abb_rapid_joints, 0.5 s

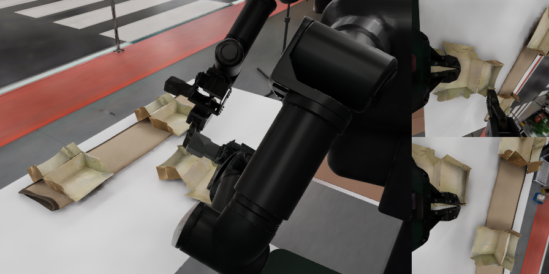R joints 82 -155 -46 -101 -144 1 -48, 469 -97 49, 36 -3 -93, 13 -99 8, 2. L joints -21 42 -74 -119 89 -4 55, 330 -6 19, 53 -34 -78, 5 -90 43, 0. Camera -95 757 737, 43 -73 -54, -86 -51 0
T_ROB_R: MoveAbsJ [81.7,-155.3,-46.4,-100.8,-144.1,0.6,-48.3], vmax, fine, tool0;
T_ROB_R: g_MoveTo 1.7;
T_ROB_L: MoveAbsJ [-21.4,42.2,-74.0,-119.1,89.2,-3.9,55.4], vmax, fine, tool0;
T_ROB_L: g_MoveTo 0.0;

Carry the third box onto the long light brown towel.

T_ROB_R: MoveAbsJ [79.7,-155.7,-47.8,-98.4,-153.1,12.0,-47.5], vmax, fine, tool0;
T_ROB_R: g_MoveTo 0.0;
T_ROB_L: MoveAbsJ [-21.4,42.1,-74.1,-118.8,89.4,-3.7,55.7], vmax, fine, tool0;
